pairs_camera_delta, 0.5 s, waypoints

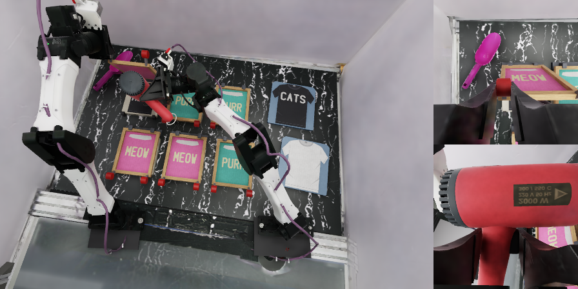R -232 -150 708, -99 11 -11, -11 4 99, 54. L -375 -329 755, 8 -53 84, 99 12 -3, 20. Camera 856, 1 -30 -95

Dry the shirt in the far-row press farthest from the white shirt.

R: position x=+12 y=-5 z=+2 rotation rx=-2.0 ry=+0.3 rz=-1.1 grip=-19 | L: position x=+0 y=+0 z=+0 grip=-3
